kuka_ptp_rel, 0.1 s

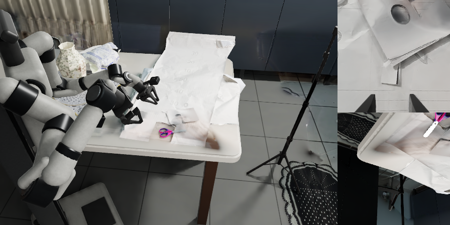R joints 47 77 109 -140 20 -68 -91, 280 -258 319, 56 -1 -83, 2 100 1, 89. L joints 2 15 -21 -123 -17 61 -37, 507 23 68, 52 -50 -69, -71 -71 -2, 23. Camera 23 -939 985, 37 64 -68, 87 -50 0

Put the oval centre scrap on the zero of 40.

R: GRIP(89.2)
L: PTP_REL {A1 0.75, A2 1.18, A3 -0.15, A4 -0.91, A5 0.47, A6 -1.26, A7 -0.82}
L: GRIP(25.0)
